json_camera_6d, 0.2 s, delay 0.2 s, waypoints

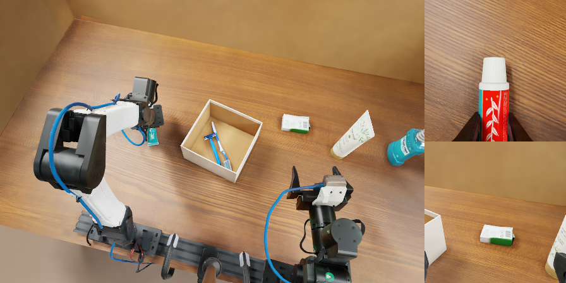R 258 75 681, 5 -85 52, 100 1 -9, 97. L -210 -74 925, -9 -1 100, 98 -16 9, 22. Camera 832, 0 -42 -91
{"right": {"position": [0.258, 0.075, 0.681], "rotation": [-0.074, -0.519, -0.852, 0.996, 0.008, -0.091], "gripper": 0.097}, "left": {"position": [-0.210, -0.074, 0.925], "rotation": [-0.157, -0.987, -0.025, 0.984, -0.159, 0.086], "gripper": 0.022}}

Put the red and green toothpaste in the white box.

{"right": {"position": [0.263, 0.041, 0.696], "rotation": [-0.295, -0.663, -0.688, 0.956, -0.201, -0.216], "gripper": 0.097}, "left": {"position": [-0.199, -0.104, 0.871], "rotation": [-0.155, -0.987, -0.053, 0.985, -0.158, 0.074], "gripper": 0.017}}
